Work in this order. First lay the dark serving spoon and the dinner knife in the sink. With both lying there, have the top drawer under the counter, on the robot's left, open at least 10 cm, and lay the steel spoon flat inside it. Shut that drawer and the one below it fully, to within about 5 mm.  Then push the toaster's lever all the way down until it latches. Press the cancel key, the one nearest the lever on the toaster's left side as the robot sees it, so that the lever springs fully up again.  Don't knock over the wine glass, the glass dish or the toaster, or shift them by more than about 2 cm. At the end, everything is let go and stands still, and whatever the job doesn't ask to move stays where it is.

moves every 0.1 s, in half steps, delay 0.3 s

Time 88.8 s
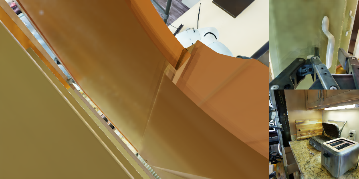C569 R628839295445560442543580542040e608694344

R537482532513506485500
R536480538515506478500
R532480539517508475500
R525484543518508471500
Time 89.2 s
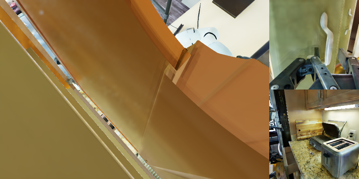C569 R630839295446561442545579542040e608694344

R520484547519508469500
R516486550519506467500
R514488550518506465500
R515488552516508463500
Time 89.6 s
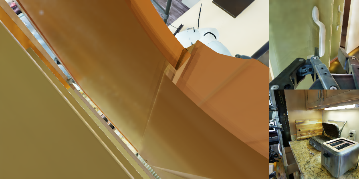C569 R635838296451569447554572544040e605691344

R514490550513508462500
R514490550511508460500
R514488548511506460500
R514486548510508458500
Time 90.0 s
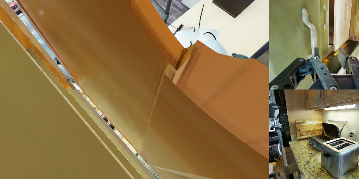C569 R637839299460580455565559548040e598688344

R511482547510510458500
R510474547508512459500
R508470550508514457500
R507460552507518455500
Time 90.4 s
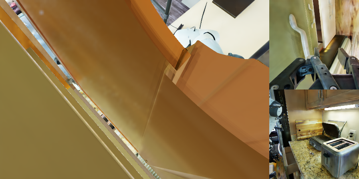C569 R639840302474588461576544548040e591686343

R503452555509522454500
R497440556509528454500
R493430555507532455500
R487418557506536455500
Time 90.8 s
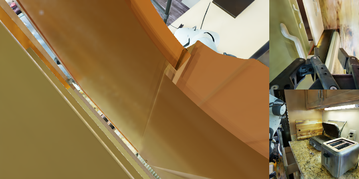C569 R639839305489593466586526544040e582684344

R481410558506540457500
R475404556505542462500
R470402553505544464500
R461402543503546468500
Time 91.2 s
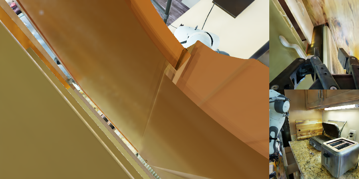C569 R638833309505595469595505531040e572680347

R453406536503548470500
R445410526502550473500
R439416519500550475500
R435422512499548480500
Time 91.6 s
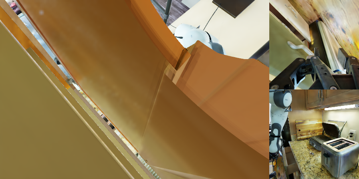C569 R634822312515594469599487510040e562673354

R434430506498548482500
R432434500499546486500
R431438494499546486500
R427442489497546488500e497450571
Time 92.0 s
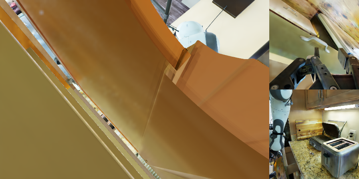C569 R624813310518592464596475486040e554667363

R424446484498546490500
R441456494498538492500
R442460492499536494500
R443460487499538494500
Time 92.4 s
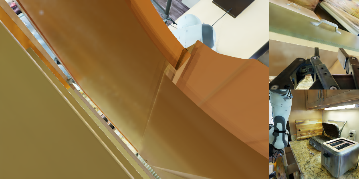C569 R613806304515590458588469465040e550663371

R447460484499538494500e503470545
R440458476497540495500e498474544
R433460469497544495500
R442468475497538497500
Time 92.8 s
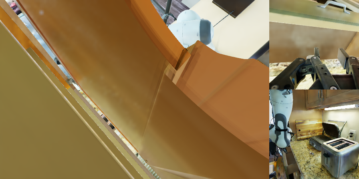C569 R602802299509589455580466451040e547661376

R441468471499540494500
R439468468497544495500e499486529
R455470478497534497500e498488525
R451472477499538494500
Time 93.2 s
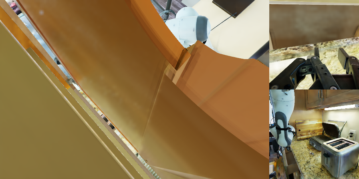C569 R592799293504588452569463437040e545660380

R446474474500544492500
R436476466500550490500
R433474463499554488500e485502516
R434478465499556486500e479506515
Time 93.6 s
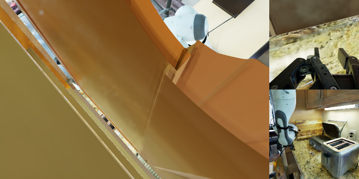C569 R583796288497588452556462427040e543659383

R437482468500558484500
R444488473502556481500
R448490474502556481500
R455494476503556479500
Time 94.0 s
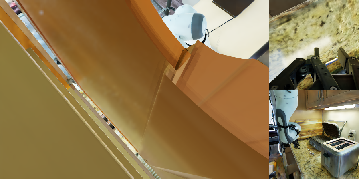C569 R570793282488588454535460415040e541660384

R458498479503556479500
R460500481505556478500
R465502482507556478500
R470504480509556479500
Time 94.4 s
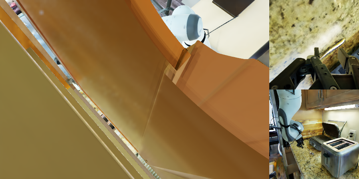C569 R560792277482589459508460409040e538662385

R478504479511556479500
R487504474514554480500
R495504472516554482500
R504504468520552483500
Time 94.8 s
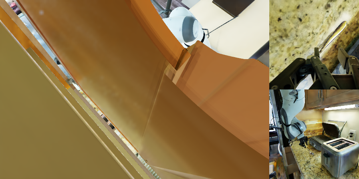C569 R552792274480593468480464409040e535665384

R510504467523552484500e515526445
R516506465525550484500e523526435
R519504467526546487500
R518500473518534491500
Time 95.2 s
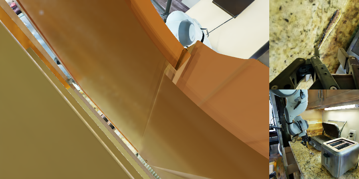C569 R548793271481596481455475414040e533669379

R521500476517530492500
R520504483517528492500e524518457
R519506485518528491500e530518454
R519502487515522492500
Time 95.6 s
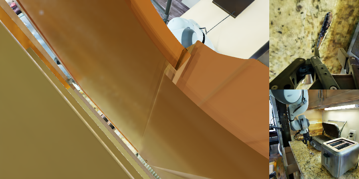C569 R548793266484599496439487422040e536672371

R523498486515520494500
R523498486515520494500
R520500491513518495500e523512470
R519500493509514494500e519506479
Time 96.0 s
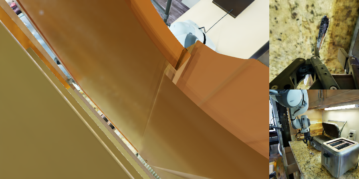C569 R548794264487599505430494429040e539675366

R518500500505510497500
R517498504503506497500
R516496506503504497500
R516496508503504497500
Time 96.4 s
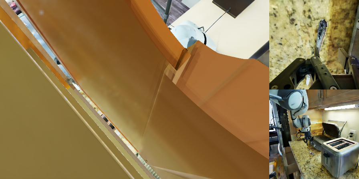C569 R549795262489599510426498433040e541677362

R512496507
R509496504
R505496503
R500496502
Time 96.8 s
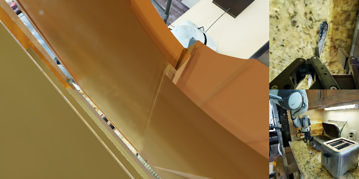C569 R550795262490599511425500434040e542677362

R499498502
R497498503
R497498503
R499498502
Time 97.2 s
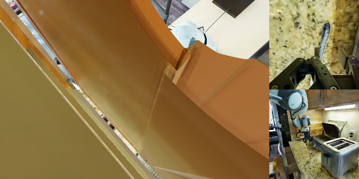C569 R551795262491599512424501435040e542677362

R499498502
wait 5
R502520501
R506536499
R507544496
R510548489e515516476
R511548485e519516475
R512544481
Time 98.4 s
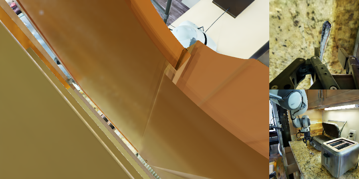C569 R551796263490599513424501435040e543677361

R512534481495498497500
R509522479495498495500
R509522479495498495500
R509524479495498495500e517508484
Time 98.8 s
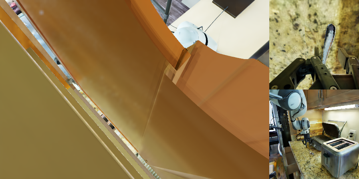C569 R552801264488598514424500435040e545678359

R511530479495498495500e520510481
R511530479495498495500
R510520481497496495500
R506512482497494495500
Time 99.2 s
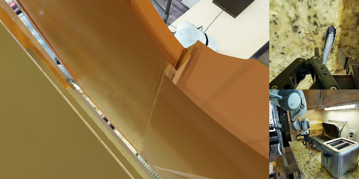C569 R552803264488598514423500436040e546678358

R504510483497494495500
R506510484497494495500
R509510485497494495500
R509512485497494495500
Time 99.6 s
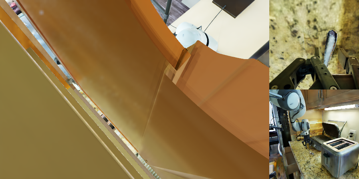C569 R552805263488598514423500437040e548679356

R507512488497496497500
R506510490
R504510493
R503508495
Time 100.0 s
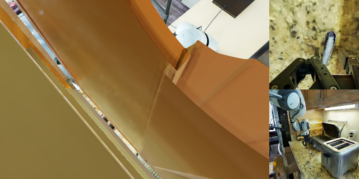C569 R552805262489599513424500435040e548679356

R501506496
R501506498
R502506500
R502506500
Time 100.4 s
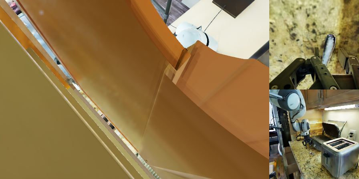C569 R553806261489599512424500435040e548679356

R502506501
R502506501
R502506501
R502506501
R502506501
R502506501
R502506501500500498461
R502506501500500498461
R502506501500500498463
R504502507502500500473
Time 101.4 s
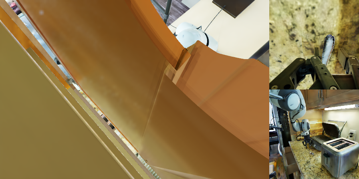C569 R553806261489599512424500435039e548679356

R504502509502500500482
R504502509502500500483
R504502509502500500483
R504502509
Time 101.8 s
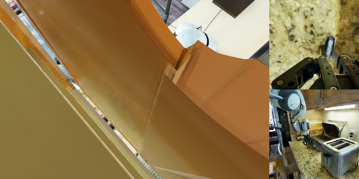C569 R553805260490599512424500435018e548680356

R504502509
R504502509
R504502509
R504502509
R504502509
R498490519
R492476527502498500490
R489466540500494500490
R485454555500492502490
R481442575497488503490e522412565
R478432588495486505490e532396579
R478426604494482508490
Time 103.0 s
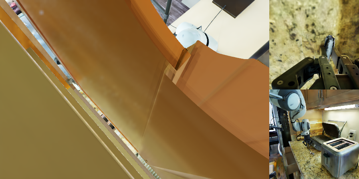C569 R553805262491599512425501434017e548678357

R475424617492480510490
R478434611492482510490
R483438615494482510490
R488444618494480510490
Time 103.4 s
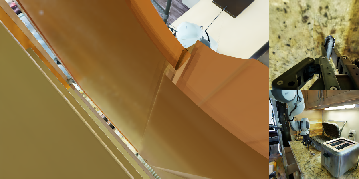C569 R552801270491599510429501429017e549671363

R491448613494480510490
R494450617495476512490
R499450620495472512490
R500454615497470511490
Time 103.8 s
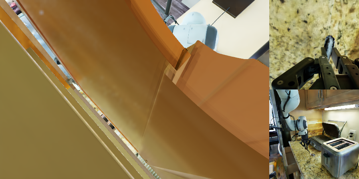C569 R550796282490599506436498423017e553660373

R506458618499466513490
R511462619499462513490
R505466596499470515490
R510472592502466516490
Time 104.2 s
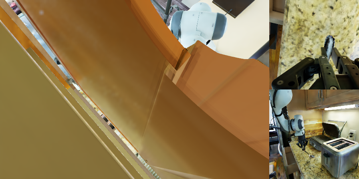C569 R553793295490599502447496415017e560652383

R518476590504460516490
R530484589507452513490
R536488586509448512490
R542490578511448512490
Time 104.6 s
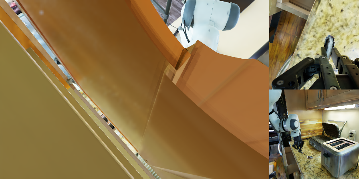C569 R558791306490599501462497408017e571646390

R548490571511446512490
R549486564508448508490
R548484560508448506490
R545478557507450502490
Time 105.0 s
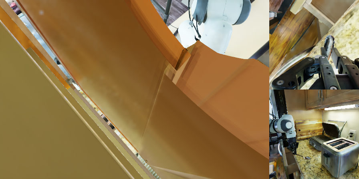C569 R566792316491600503486502401017e581644395

R542474554506452501490
R542470552508454498490
R542466552509454496490
R545460549508454492490
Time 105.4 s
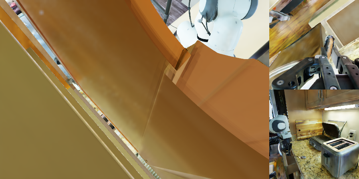C569 R578793323494600505512505401017e588643400

R546456546507456488490
R550452545506456484490
R552448545505456480490
R554454544507454478490
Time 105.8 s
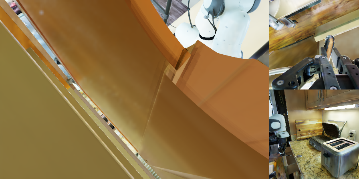C569 R588790328500600507534507406017e592642406

R554460544507454478490
R552476543507454478490
R551488541507452478490
R540508536505456480490
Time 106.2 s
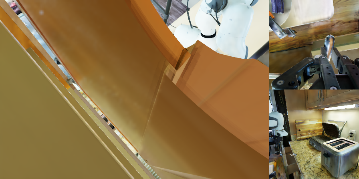C569 R597786332511599511554503416017e594642412

R530520532506462484490
R522528530505470488490
R514524523504478493490
R508522515503484495490
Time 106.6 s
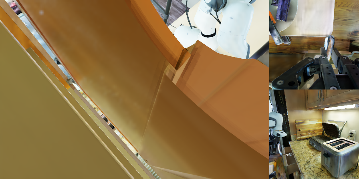C569 R605786336519597516572498430017e593642413

R504518507500486498490
R501516504500488498490
R500516502500490498490
R500516502498492500490
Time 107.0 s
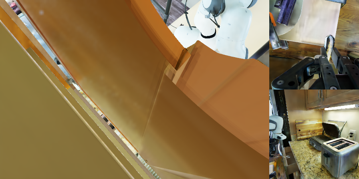C569 R608790340522595521579496439017e591642408

R500514502498492500490
R499512502498492500490
R499506502498492500490
hold
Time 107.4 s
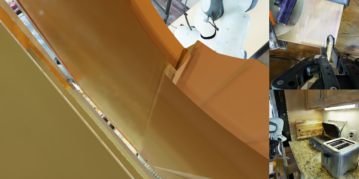C569 R608794341522595522581495442017e590642404

R496496499
R496494499
R495492497
R496492499
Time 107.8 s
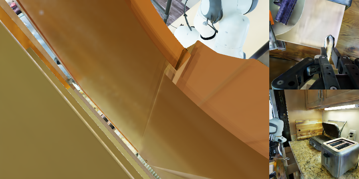C569 R608795341523595523582494444017e589643401

R496492499
R496494499
R496494501
R497496503
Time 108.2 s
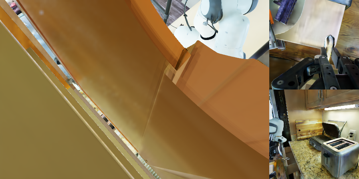C569 R609795341523595523583493444017e589643401

R497498503
R497498505
R498500507
R498500507
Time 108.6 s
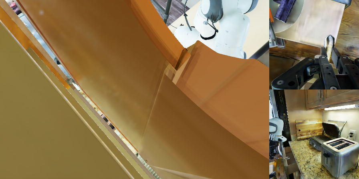C569 R608795340522595522583493445017e589643402

R498500509
R499500506
R499500504
hold
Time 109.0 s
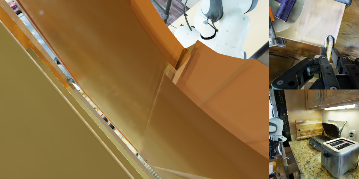C569 R608795340522595522583493445017e589643403

hold
hold
R486514485
R472530468
R462542454
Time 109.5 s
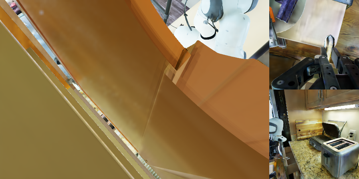C569 R608795341521595522583494445017e589643402

R460552440
R468556436501504494490
R472558437501504494490
R474560434499502494490
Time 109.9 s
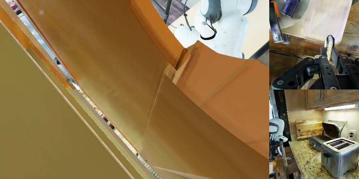C569 R604796339519596522584496446017e588643400

R472560435
R471562433497502497490
R469562433
R472562435496502499490
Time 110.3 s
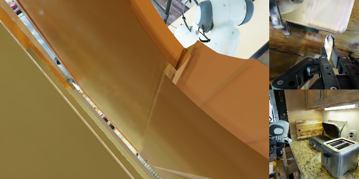C569 R598801333519596523584496446017e582646390

R472560437494502501490
R475558438492502502490
R477556440493502504490
R479556441491502504490
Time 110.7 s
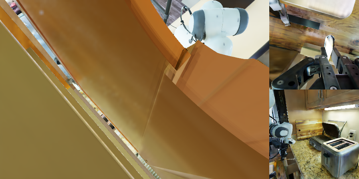C569 R593807326518596522584496446017e577649381

R480558443489502507490
R485558446487502507490
R486558452486502510490
R489556457485500508490
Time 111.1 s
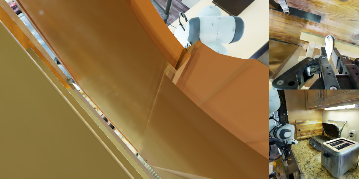C569 R589811319515597518585497447017e574653375

R491552463485500508490
R492548469485500508490
R493546473485502508490
R495544479485502508490
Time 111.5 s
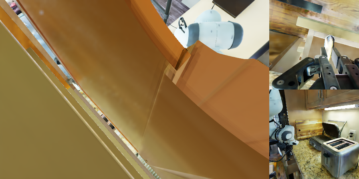C569 R587815313510599512585498447017e574656370

R496544483485502508490
R498542490485500508490
R497540495487500507490
R498538499487500507490
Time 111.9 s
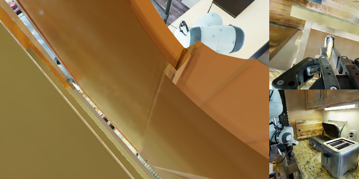C569 R586818309505600505585498447017e576658367

R496536499489500505490
R496536501489500505490
R496536501491500506490
R494538501491500506490
